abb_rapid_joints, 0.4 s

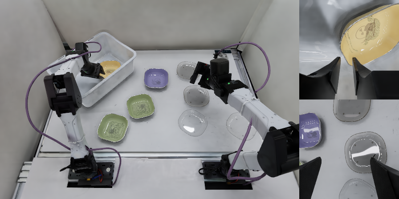R joints 15 79 57 -15 8 27, 384 -211 182, 80 6 -59, -14 -95 -29, 83. L joints 7 130 107 -47 5 -72, 513 316 69, 36 -5 -93, 91 -20 36, 23. Camera -124 22 856, 51 2 -86, 0 -100 -2
T_ROB_R: MoveAbsJ [14.5,79.0,57.0,-14.7,7.7,27.2], vmax, fine, tool0;
T_ROB_R: g_MoveTo 82.8;
T_ROB_L: MoveAbsJ [6.5,129.6,107.3,-47.3,4.9,-71.6], vmax, fine, tool0;
T_ROB_L: g_MoveTo 22.7;

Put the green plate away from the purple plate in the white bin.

T_ROB_L: MoveAbsJ [9.7,110.5,101.7,-61.3,7.9,-62.9], vmax, fine, tool0;
T_ROB_L: g_MoveTo 23.1;
